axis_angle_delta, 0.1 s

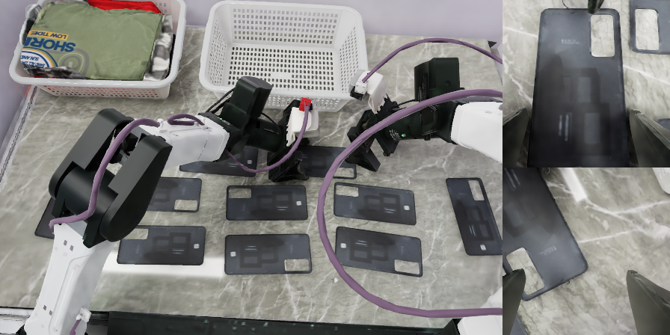R 405 -208 52, 36 62 -70, 86 -51 -1, 86. L 385 -104 18, -5 -92 -40, -100 6 0, 85. Camera 9 12 702, 46 0 -89, 1 -100 0

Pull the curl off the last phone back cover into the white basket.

right position: -0.5 -0.1 -0.7; rotation: 0.01 -0.07 -1.00 1.9; gripper: 4.5
left position: 0.1 0.1 -0.3; rotation: 0.21 0.06 0.98 0.4; gripper: 6.2
